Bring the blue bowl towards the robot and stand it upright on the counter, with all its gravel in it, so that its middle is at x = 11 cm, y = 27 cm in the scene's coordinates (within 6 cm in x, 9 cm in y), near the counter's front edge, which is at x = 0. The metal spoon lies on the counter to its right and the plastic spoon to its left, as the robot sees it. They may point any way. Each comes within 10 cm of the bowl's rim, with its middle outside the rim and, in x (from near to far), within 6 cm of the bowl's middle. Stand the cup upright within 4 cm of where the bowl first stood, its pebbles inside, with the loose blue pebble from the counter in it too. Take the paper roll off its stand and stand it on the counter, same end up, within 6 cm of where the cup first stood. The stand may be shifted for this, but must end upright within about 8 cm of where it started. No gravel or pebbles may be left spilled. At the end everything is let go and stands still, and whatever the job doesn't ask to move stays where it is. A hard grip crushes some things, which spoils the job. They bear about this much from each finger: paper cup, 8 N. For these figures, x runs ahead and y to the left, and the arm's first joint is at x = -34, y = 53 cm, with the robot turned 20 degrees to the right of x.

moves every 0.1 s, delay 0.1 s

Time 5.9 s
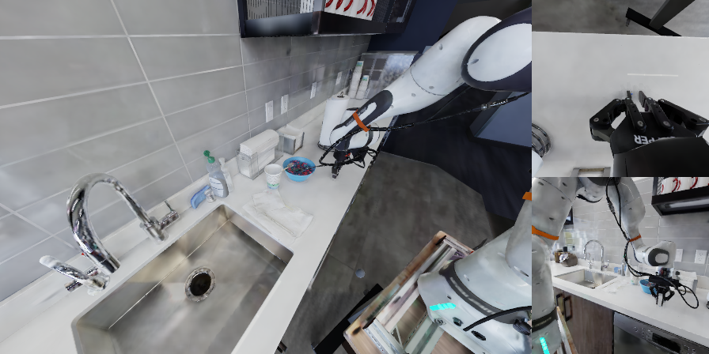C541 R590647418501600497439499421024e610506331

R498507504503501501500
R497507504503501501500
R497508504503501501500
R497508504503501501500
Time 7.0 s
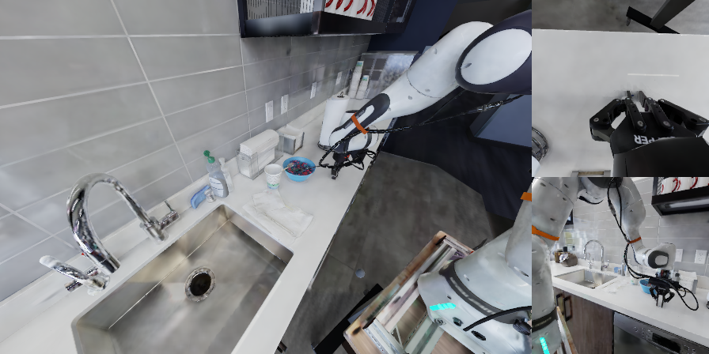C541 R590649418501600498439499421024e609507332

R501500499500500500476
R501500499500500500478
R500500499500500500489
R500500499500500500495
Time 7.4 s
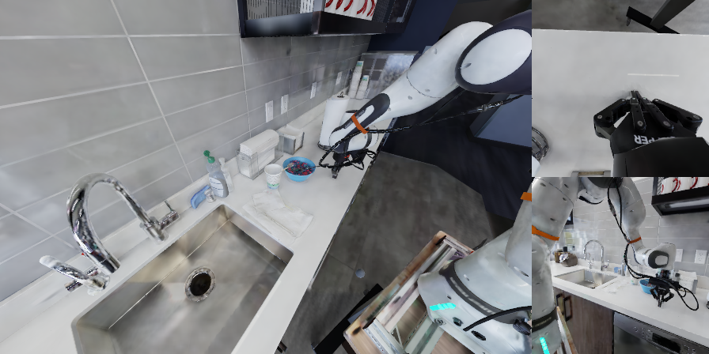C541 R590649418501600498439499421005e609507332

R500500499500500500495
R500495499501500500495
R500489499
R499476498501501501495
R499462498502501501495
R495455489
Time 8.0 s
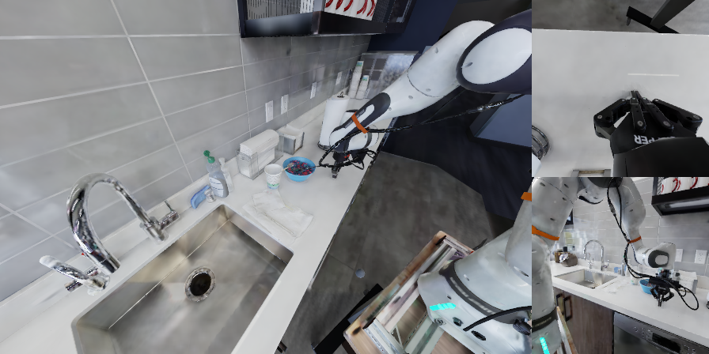C541 R590647418501600498439499421005e610507331

R491453481
R484458463
R476464447
R464467437
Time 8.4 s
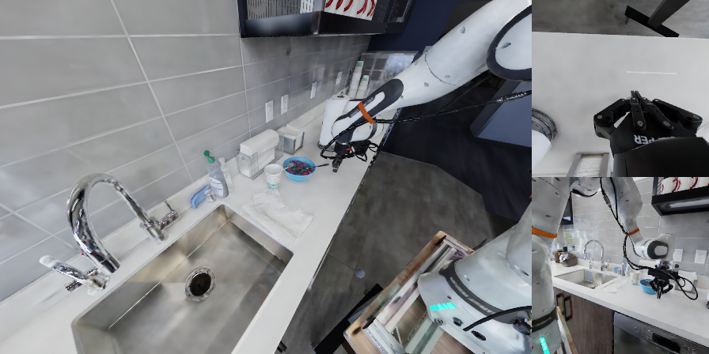C541 R587636415499600499439498421005e612501324

R456467433
R446467441502502499495
R440467451502502499495
R435470464502502499495
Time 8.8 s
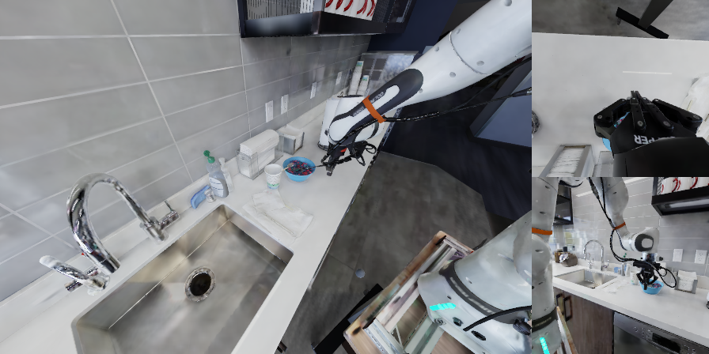C541 R571628400499600498440498420005e612495313

R432472474502503498495
R430475482502503498495
R428476488502503498495
R428479496502503498495
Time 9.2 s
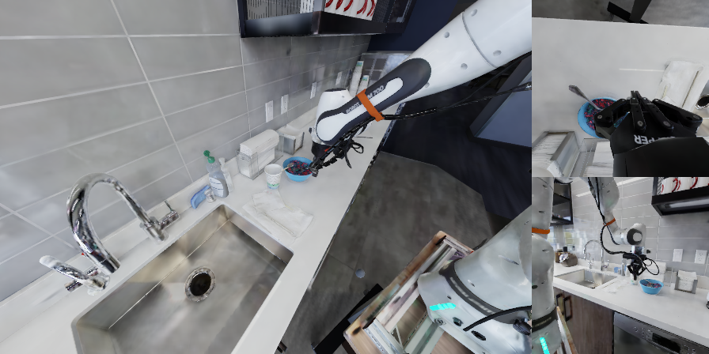C541 R549620390498600499440498420005e610494308

R428483503501503497495
R431490516501503497495
R433495528501502497495
R440501538501502497495
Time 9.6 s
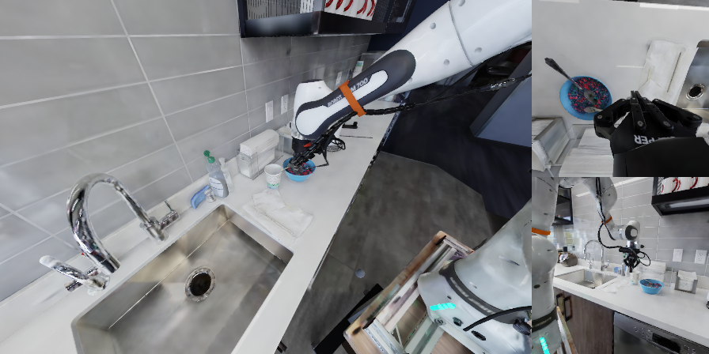C541 R528614389498600499440498420005e603497311

R446505544502503497495
R455507541502503497495
R462507537502503497495
R471505527502503497495
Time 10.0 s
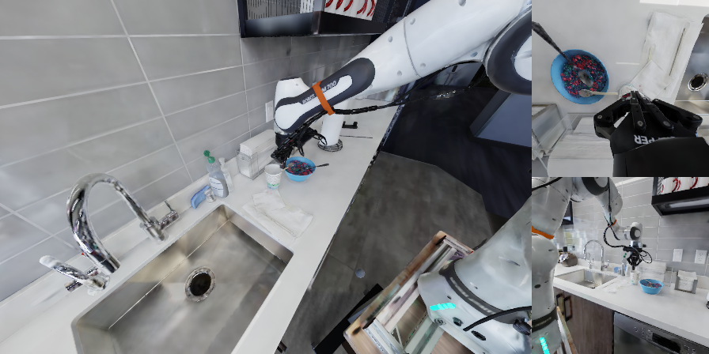C541 R514614399498600498440497420005e595505319

R478503520502502497495
R486501513502502497495
R492500508502502497495
R496500505502502497495
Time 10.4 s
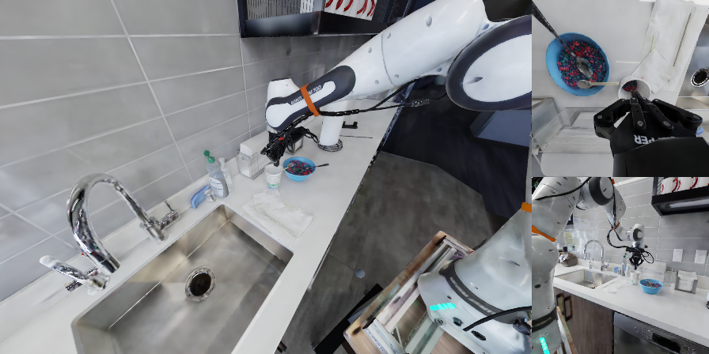C541 R508615404498600498440497420005e590511324

R498500503502502497495
R498500502502502497495
R498501501502502498495
hold
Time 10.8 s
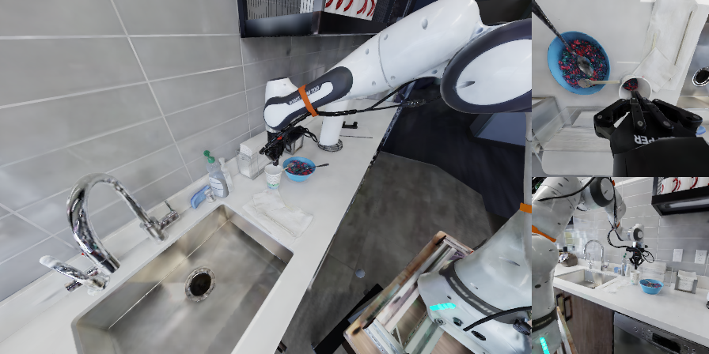C541 R508615405500600499439499421005e589512325

hold
R502500502
R502500502
hold
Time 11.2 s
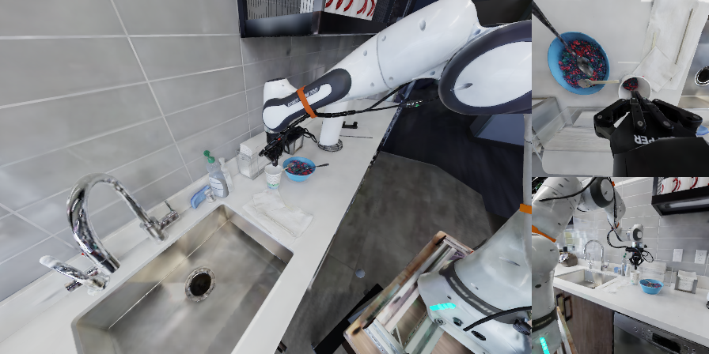C541 R507615405501600500438500422005e588512324

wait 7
R499504499
R497508498
R495515498
R494522498
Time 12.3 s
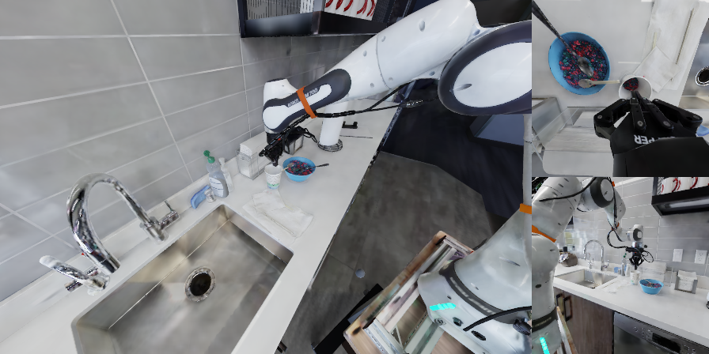C541 R507616405501600499438500422005e588513325

R494529499
R495533500
R497533500
R499532500
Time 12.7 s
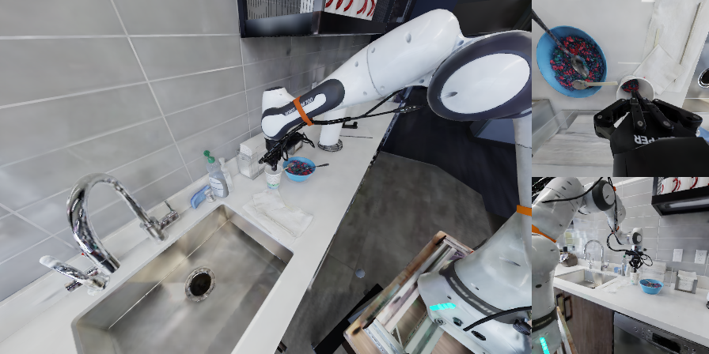C541 R506623404501600499439500421005e586515326

R499525500
R500519500
R500510500
R500505500
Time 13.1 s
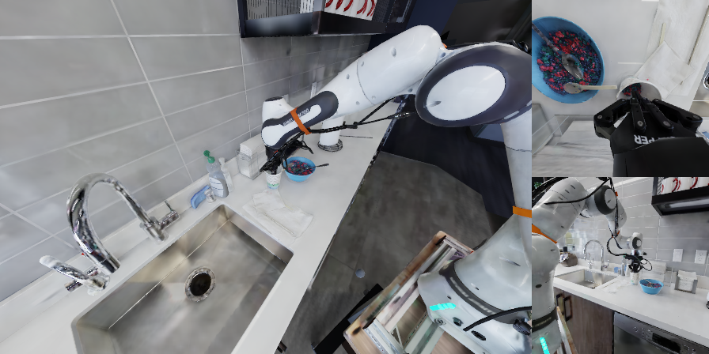C541 R506630404501600499439500421005e585518328

hold
hold
hold
R500501500501501501514
R501501499501501501505
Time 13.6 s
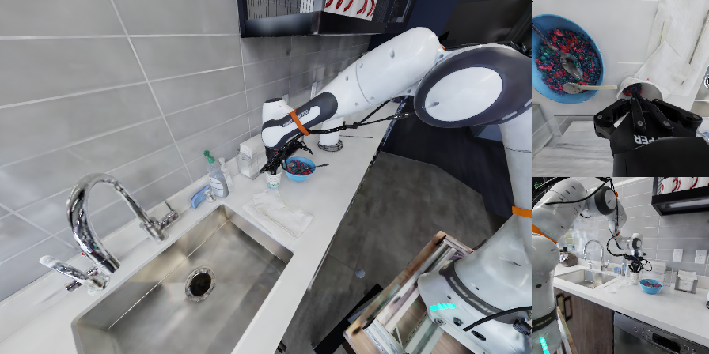C541 R506631405501600499438500421005e584518328

R501500499501501500505
R502499498
R502492498
R501486499
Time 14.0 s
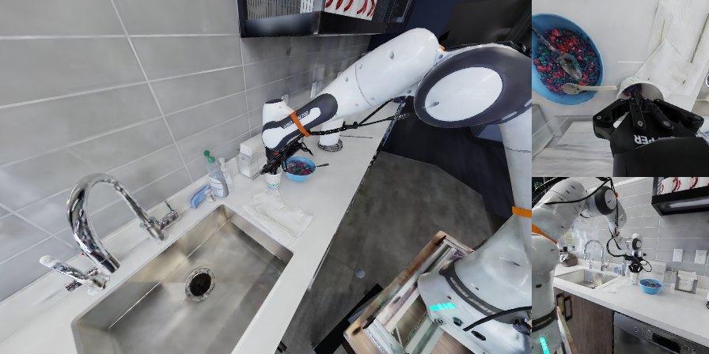C541 R506632405500600500438500422009e584518328

R501472499
R502461498
R504453498
R506449497
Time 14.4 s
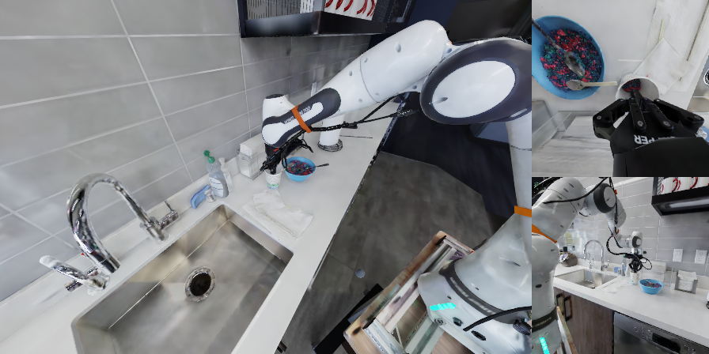C541 R505626405499600501438501422009e586516326

R508459500497504498500
R509470502496509497500
R511482506494520497500
R512490508492529496500
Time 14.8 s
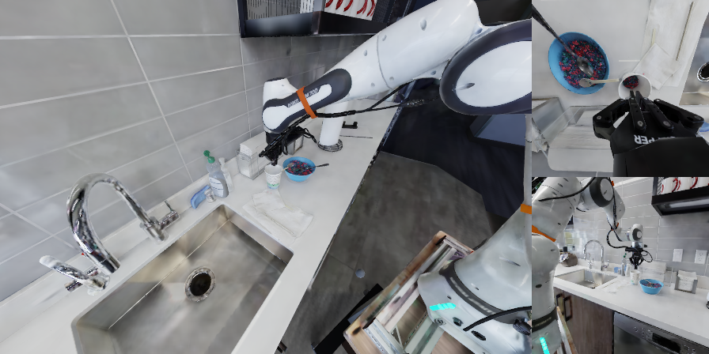C541 R508613406501600501431501427009e588512324

R512494511491536496500
R511497513490541497500
R509501514489543497500
R508504515489544497500
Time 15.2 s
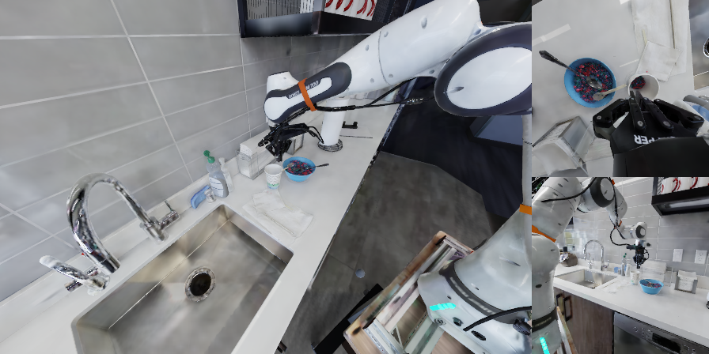C541 R513611409504600495411501454009e588513326

R507508516488544499500
R507511517488544501500
R508514517487543503500
R509516516487543504500
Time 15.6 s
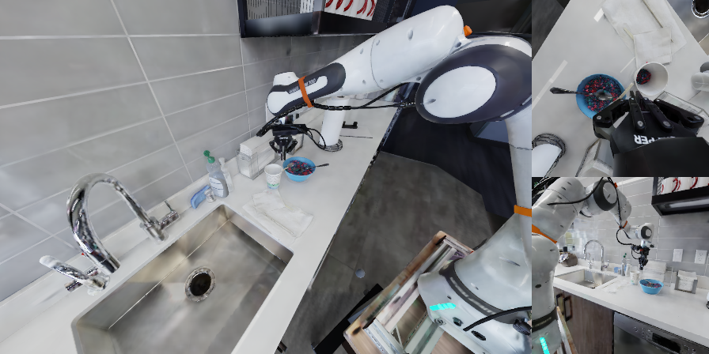C541 R518613414501599486400501498009e588517330

R508516514488539504500
R506514511489535504500
R502511509491529504500
R499509507492525504500
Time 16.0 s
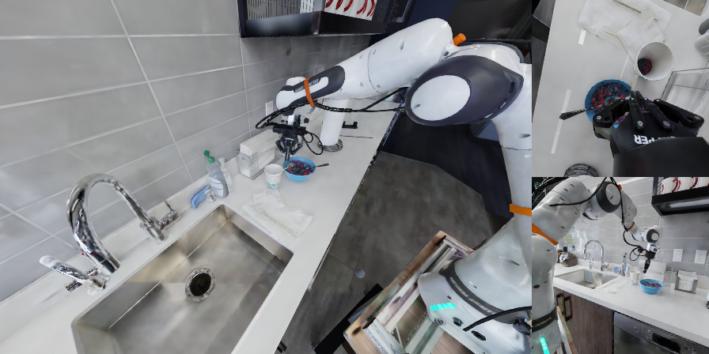C541 R523618419492598479407501537009e590519334

R496507505494518504500
R494506503495513504500
R493504501496507504500
R492503499497504504500
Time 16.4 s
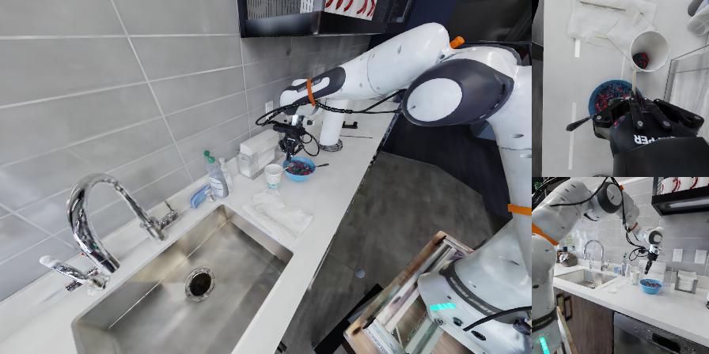C541 R525620421488597477415502553009e590520335

R492502499497502504500
R492502499498501504500
R493502499498501504500
R494502499498500503500
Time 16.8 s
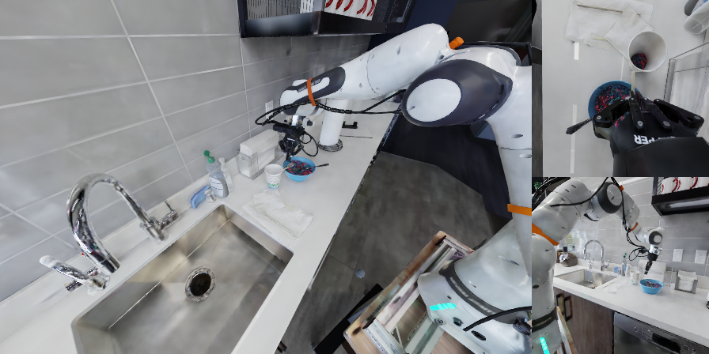C541 R524620421486596477417501555009e590521335

R496501500
R497501500
R498499501
R498499501
